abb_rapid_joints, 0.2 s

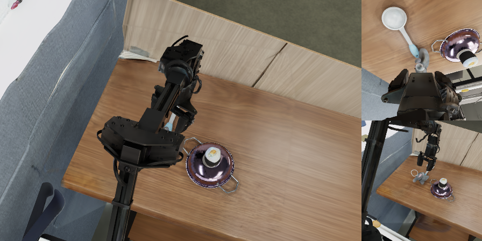R joints 2 44 -21 7 94 22, 363 29 79, -50 9 -86, -34 -93 10, 56. Camera 4 -121 894, 41 14 -90, 33 -94 0
MoveAbsJ [1.8,44.2,-21.1,6.5,94.5,21.6], vmax, fine, tool0;
g_MoveTo 55.5;

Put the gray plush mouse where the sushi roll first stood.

MoveAbsJ [2.0,44.4,-20.1,6.8,94.3,21.6], vmax, fine, tool0;
g_MoveTo 56.0;
